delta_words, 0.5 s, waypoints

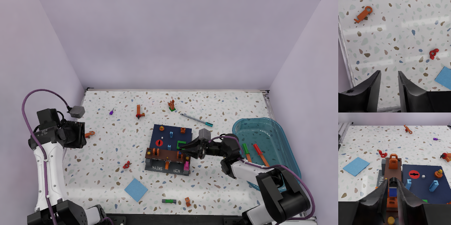R 52 812 370, -99 -1 12, 12 -6 99, 14. L -374 777 389, 8 82 56, 99 0 -14, 29. Camera 996, -1 83 56, 100 1 0

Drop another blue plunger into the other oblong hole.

R down 15 away 1 tipnear 1 close 14 L right 0 tipaway 0 open 1
